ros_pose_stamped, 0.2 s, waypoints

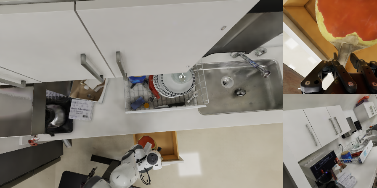R 411 -371 -159, -10 -19 -98, 94 -35 -3, 39. Camera 670 -182 1167, 16 3 -99, 19 -98 1
pose: {position: {x: 0.4108, y: -0.3712, z: -0.1585}, orientation: {x: 0.815, y: 0.569, z: -0.097, w: 0.052}}
gripper: {position: 0.0392}

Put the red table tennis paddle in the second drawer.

pose: {position: {x: 0.4182, y: -0.3742, z: -0.2019}, orientation: {x: 0.814, y: 0.571, z: -0.091, w: 0.063}}
gripper: {position: 0.0000}
